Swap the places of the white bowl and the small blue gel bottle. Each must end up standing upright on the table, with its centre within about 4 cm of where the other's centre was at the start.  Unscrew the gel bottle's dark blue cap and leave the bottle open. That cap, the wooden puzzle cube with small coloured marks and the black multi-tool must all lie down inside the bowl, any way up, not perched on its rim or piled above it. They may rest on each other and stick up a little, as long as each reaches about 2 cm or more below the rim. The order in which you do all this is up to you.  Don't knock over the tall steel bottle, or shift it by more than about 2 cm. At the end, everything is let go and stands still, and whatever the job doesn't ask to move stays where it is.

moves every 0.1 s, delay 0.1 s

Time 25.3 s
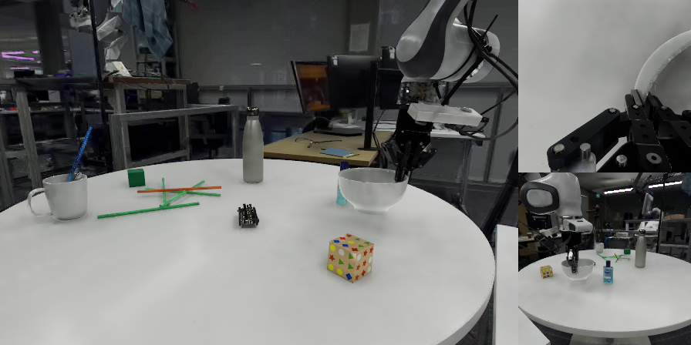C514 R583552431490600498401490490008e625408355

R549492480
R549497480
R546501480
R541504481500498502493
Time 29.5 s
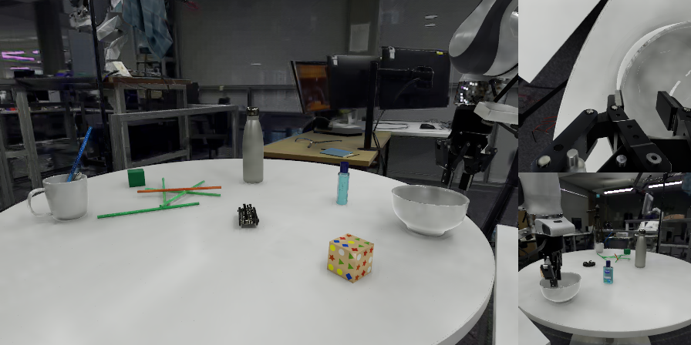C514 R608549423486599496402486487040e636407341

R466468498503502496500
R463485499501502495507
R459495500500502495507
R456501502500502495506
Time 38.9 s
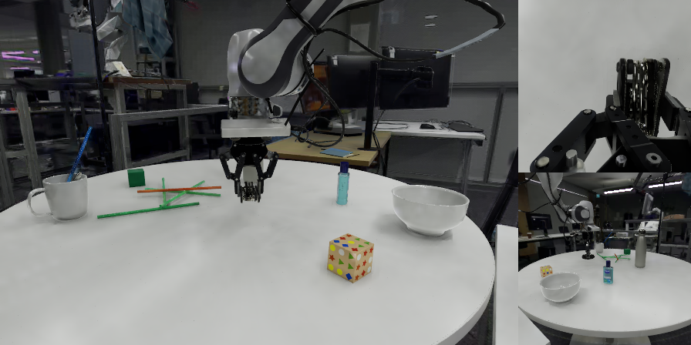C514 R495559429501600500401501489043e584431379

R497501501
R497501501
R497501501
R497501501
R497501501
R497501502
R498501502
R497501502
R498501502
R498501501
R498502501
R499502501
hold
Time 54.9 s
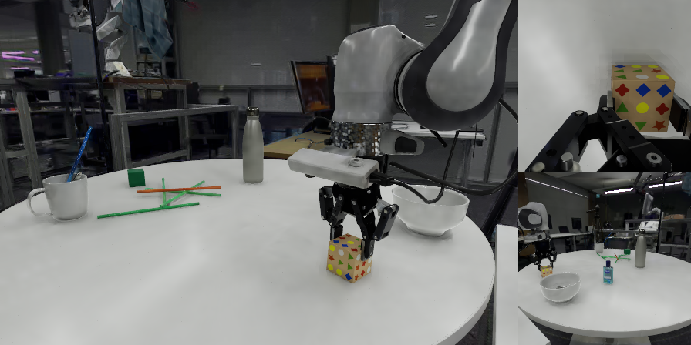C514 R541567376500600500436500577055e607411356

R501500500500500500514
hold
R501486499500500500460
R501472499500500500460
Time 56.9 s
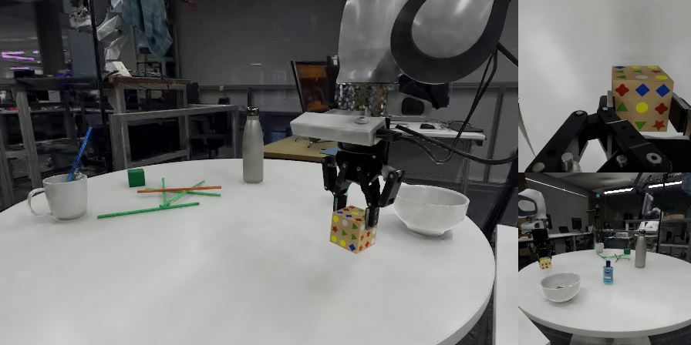C514 R542553376500600501436499577055e618408340

R499502500
R499502500
R499502500
R499502500
R499502500
R499502500
R498501501
R498500501
R498500501
R497499502
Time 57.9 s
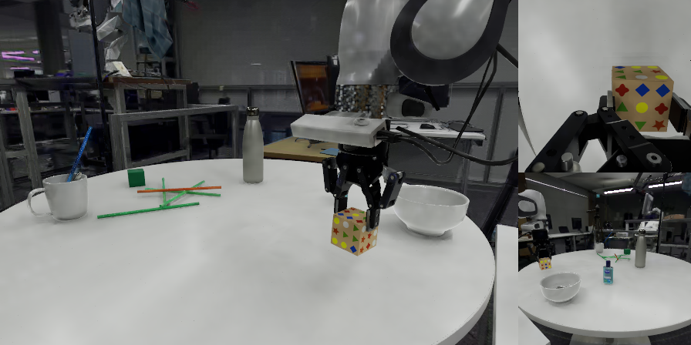C514 R542554375500600500436500577055e618408341

R497499502
R508494510
R520488519
R524487521
R533482524
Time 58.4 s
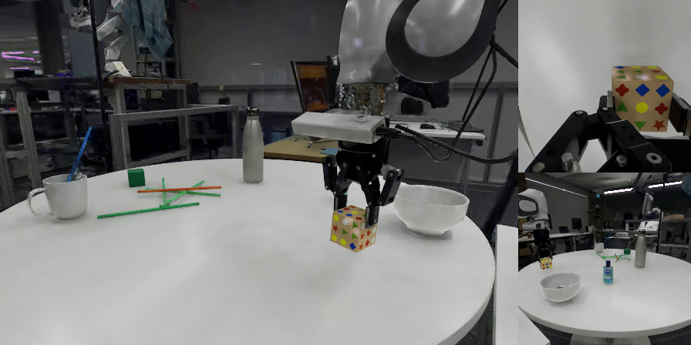C514 R543553378499600499436500577055e619408340

R538479525
R543476526
R536480519
R537480519
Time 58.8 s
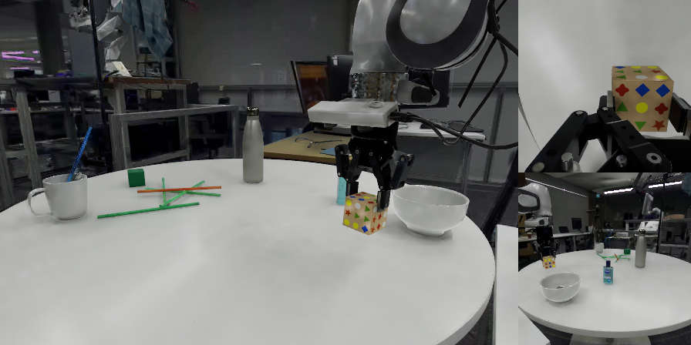C514 R550549386499600498436501577055e624407337

R538480520
R543478524
R535482519
R536481519
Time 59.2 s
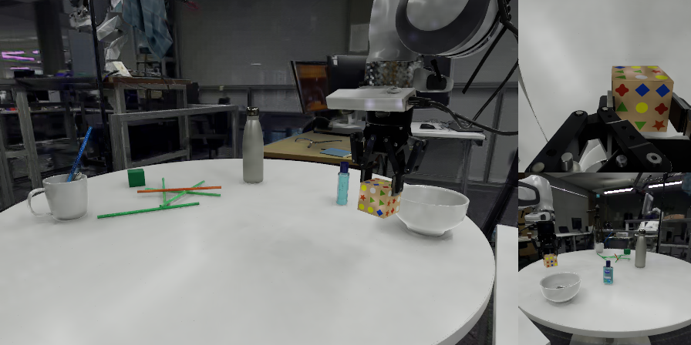C514 R557545392499600499436501577055e629408333

R538481520
R543479524
R537483519502499498490
R539483520502499497490
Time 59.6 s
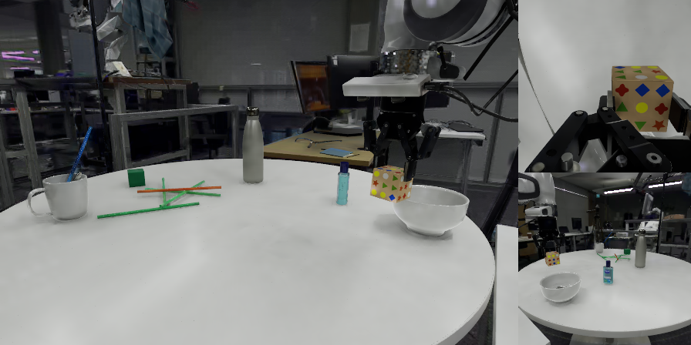C514 R566539400498600498437500578055e634408328

R540483520502499497490
R544481524502499497490
R536484519502499497490
R538488520502499497490
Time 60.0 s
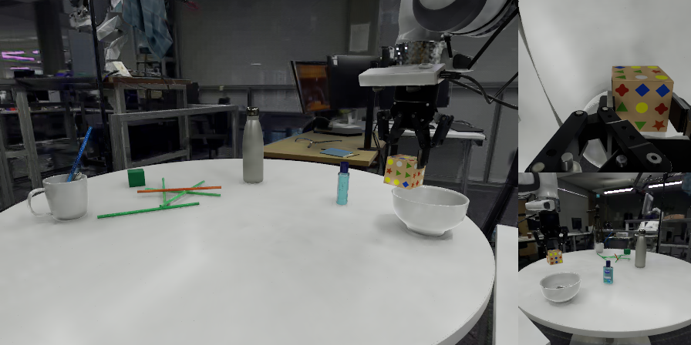C514 R575535407498600498437500577055e636409325

R539492522502499497490
R544495527501499497490
R539510523501499497490
R531525518501499497490
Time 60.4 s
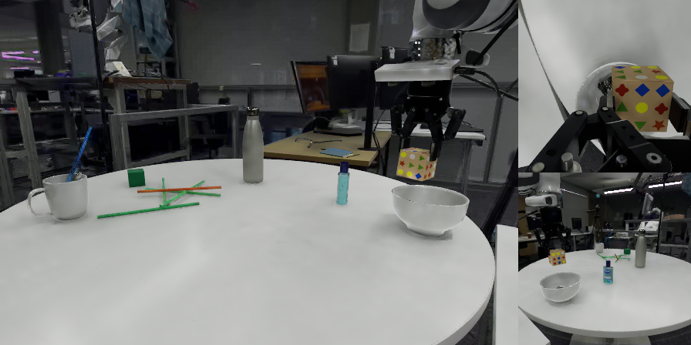C514 R584533414498600499437499577055e637410325

R523536513501499497490
R516533507501499497490
R512532504500499497490
R508529503501499497490
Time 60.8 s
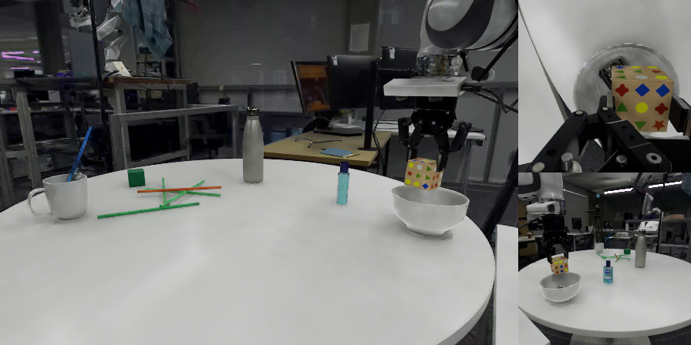C514 R589541417498600499437500578055e634408331

R507526503501499498490
R507524502501499498490
R507521501501498498490
R507514501501498498490
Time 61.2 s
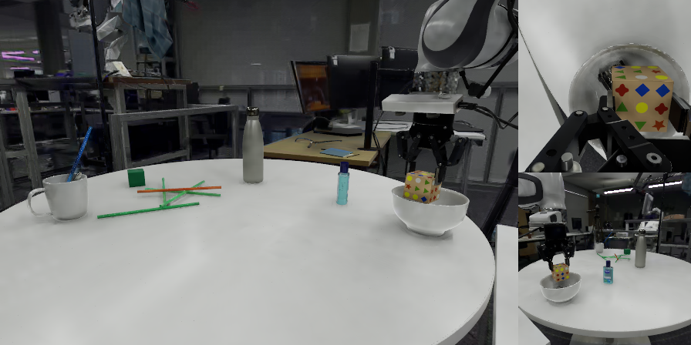C514 R589547418499600499437500578055e631407337

R506512501
R506510501
R506511501
R506512501
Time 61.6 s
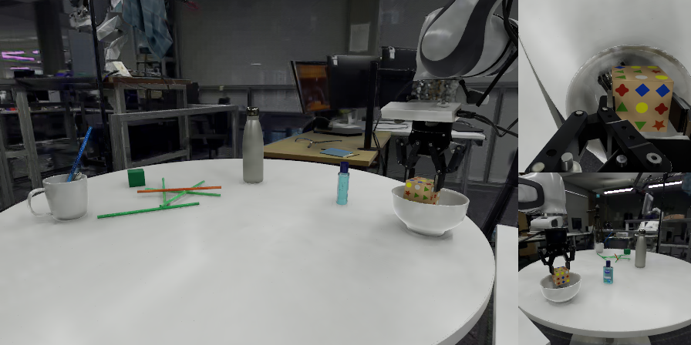C514 R589551418499600498437501578055e628407342

R506512500
R506510500
R506507499
R506504500
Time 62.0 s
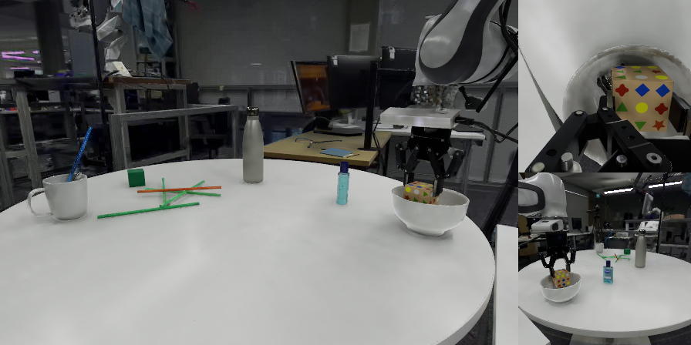C514 R589554418499600498437501578055e627407345

R506502500502499498516
R506501500502499498516
R506501500502499498516
R505501499502500499510
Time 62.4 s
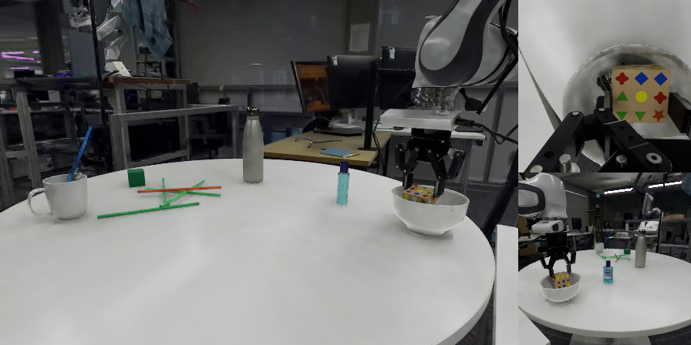C514 R590554418500600499436501577064e627407345

R504501498
R502500498
hold
hold
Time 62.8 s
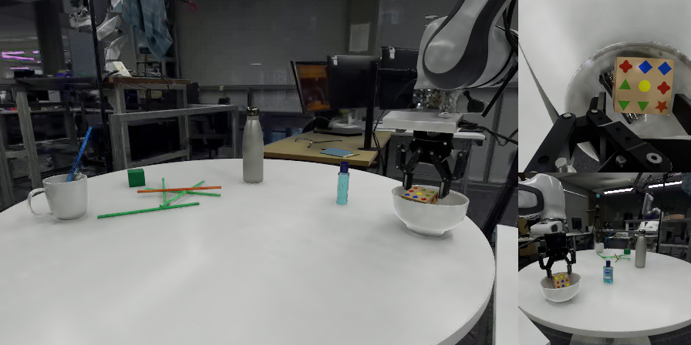C514 R591555418500600500436501577070e627407345

R500498500
R500498500
hold
hold
